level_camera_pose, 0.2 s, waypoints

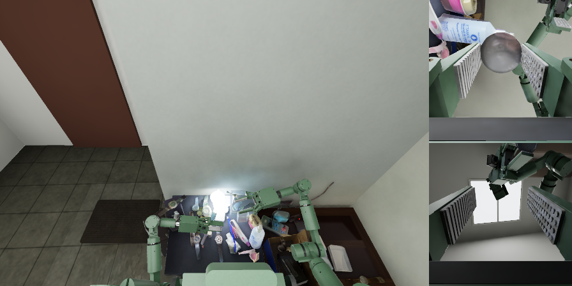R 145 974 501, -96 11 -26, 26 0 -96, 57. L 47 1059 429, 98 18 0, 17 -98 14, 43. Camera 1280, 1 71 71, 100 -2 0
R536744375404511474526500404057 L512765357598518500517402514043

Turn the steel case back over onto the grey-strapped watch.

R536744375404511474526500404058 L515775354588545487546413518041
